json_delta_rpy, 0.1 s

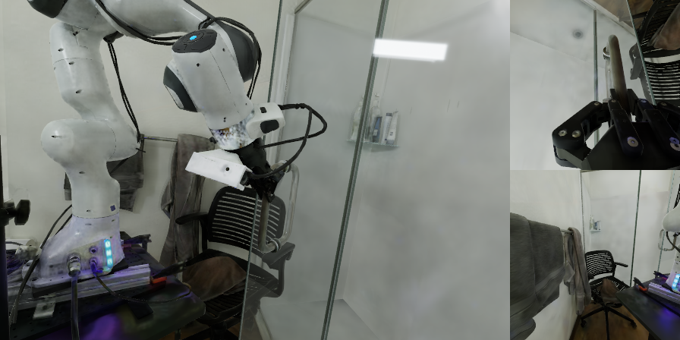R 228 -402 407, 65 5 -76, -4 100 3, 20. Camera -206 -752 545, 73 66 -15, 68 -73 11

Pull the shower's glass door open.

{"arm": {"position": {"x": -10.3, "y": -2.6, "z": 0.0}, "rotation": {"roll": 0.0, "pitch": 0.0, "yaw": 0.5}, "grip": 0.00}}
